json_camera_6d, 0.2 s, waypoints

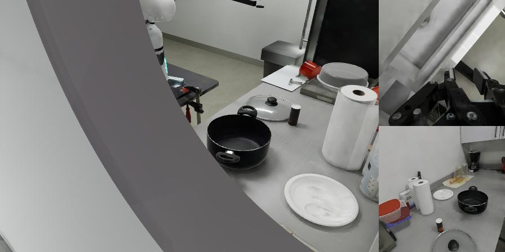R -350 152 1204, -21 75 63, 5 -64 77, 34. Camera 781, 0 -83 -56
{"arm": {"position": [-0.350, 0.152, 1.204], "rotation": [-0.976, -0.193, -0.102, 0.045, -0.636, 0.771], "gripper": 0.034}}

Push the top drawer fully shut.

{"arm": {"position": [-0.327, 0.161, 1.213], "rotation": [-0.952, -0.159, -0.262, -0.081, -0.694, 0.715], "gripper": 0.004}}
